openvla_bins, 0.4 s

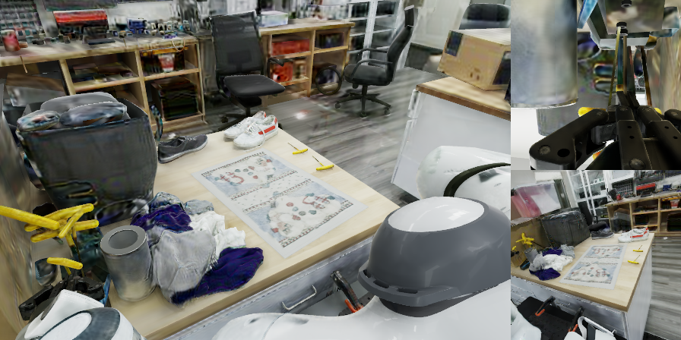R -351 207 629, -33 -23 91, -94 18 -29, 5. Camera 657, 0 -85 -53

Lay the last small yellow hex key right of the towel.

197 97 102 117 144 190 0
